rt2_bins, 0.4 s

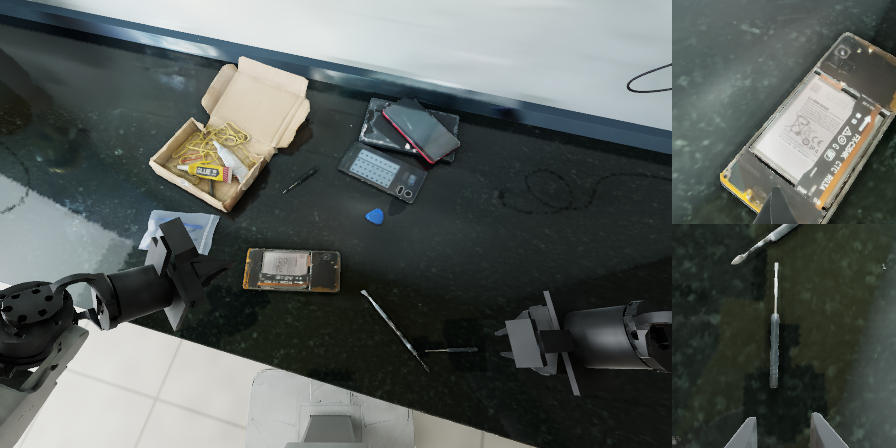R 253 -243 84, -4 42 -90, 100 7 -1, 22. L 353 144 77, 44 -65 -62, -81 -59 3, 0. Camera 240 -15 524, 38 0 -93, 2 -100 0

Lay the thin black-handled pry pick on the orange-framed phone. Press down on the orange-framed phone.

0 128 132 120 128 128 128 193 129 128 124 128 128 128 255
